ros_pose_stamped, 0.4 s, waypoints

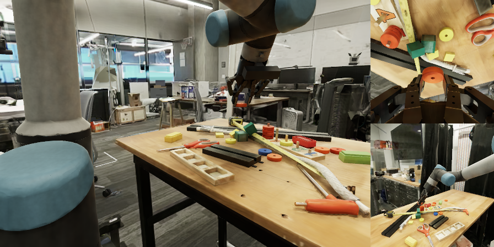R 572 117 146, 30 47 -83, -83 55 1, 33. Camera -15 -306 218, 62 76 -21, 77 -64 -2
pose: {position: {x: 0.5721, y: 0.1175, z: 0.1455}, orientation: {x: -0.451, y: 0.844, z: 0.140, w: 0.254}}
gripper: {position: 0.0330}

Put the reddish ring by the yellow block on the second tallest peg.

pose: {position: {x: 0.6242, y: 0.0230, z: 0.0881}, orientation: {x: -0.542, y: 0.789, z: 0.166, w: 0.237}}
gripper: {position: 0.0000}
